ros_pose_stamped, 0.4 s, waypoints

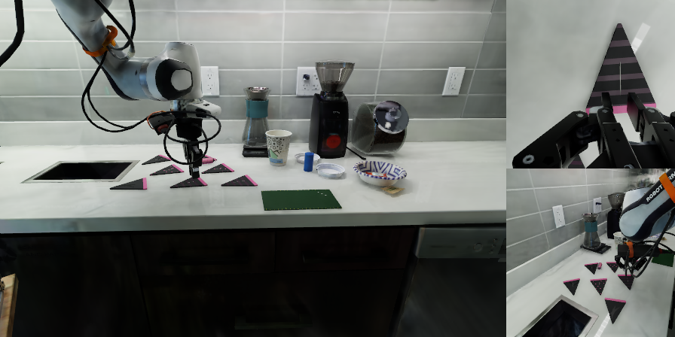R 546 280 36, 1 0 -100, 15 99 0, 22. Camera 261 -426 351, 53 76 -38, 82 -58 0
pose: {position: {x: 0.5457, y: 0.2798, z: 0.0361}, orientation: {x: 0.074, y: 0.997, z: 0.000, w: 0.007}}
gripper: {position: 0.0222}

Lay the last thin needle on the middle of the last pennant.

pose: {position: {x: 0.6363, y: 0.1762, z: 0.0585}, orientation: {x: 0.317, y: 0.949, z: 0.002, w: -0.001}}
gripper: {position: 0.0218}
